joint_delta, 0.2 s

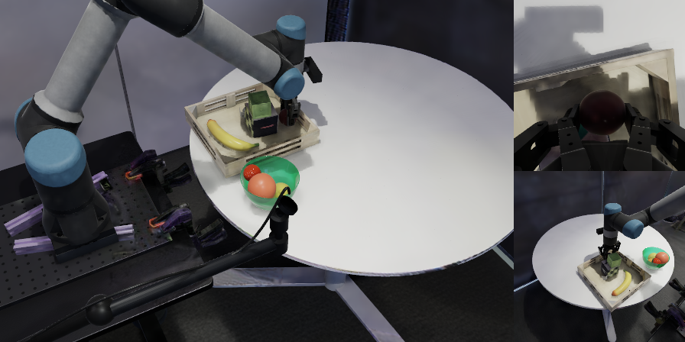R joints -180 -51 96 -134 -90 11, 642 139 65, 0 0 -100, -19 -98 0, 48. Camera -17 -952 1096, 32 63 -70, 89 -46 -1

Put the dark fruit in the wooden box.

R503528496476501503514
